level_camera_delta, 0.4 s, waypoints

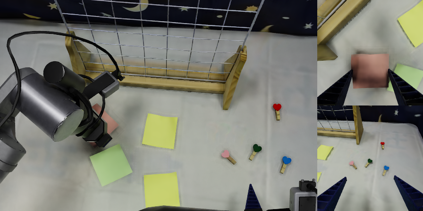R 238 767 94, -6 58 81, 100 0 7, 103. L -146 841 247, 18 96 19, 70 1 -71, 76. Camera 876, 0 94 33, 100 0 0

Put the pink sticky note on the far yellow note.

L555500493499471500489
